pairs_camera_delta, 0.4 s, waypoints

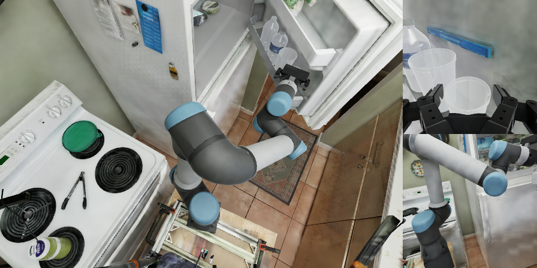R 405 -266 913, 49 -58 65, 86 46 -23, 72. Camera 1074, 0 -45 -89

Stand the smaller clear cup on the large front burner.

position x=+0 y=-1 z=+1 rotation rx=+0.1 ry=+0.1 rz=-0.1 grip=-4
